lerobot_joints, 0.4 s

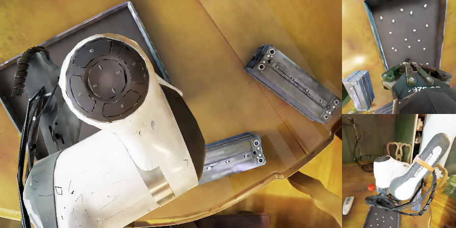R joints 12 40 9 -109 -12 148 101, 575 225 22, -1 0 -100, 95 30 -2, 4. Camera 583 223 681, -9 -15 -98, 2 -99 15
{"j1.pos": 12.2, "j2.pos": 39.9, "j3.pos": 9.0, "j4.pos": -108.7, "j5.pos": -12.2, "j6.pos": 147.5, "j7.pos": 101.3, "grip.pos": 5}

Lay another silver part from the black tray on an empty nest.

{"j1.pos": 5.8, "j2.pos": 26.2, "j3.pos": 10.5, "j4.pos": -124.2, "j5.pos": -10.7, "j6.pos": 149.8, "j7.pos": 96.5, "grip.pos": 0}
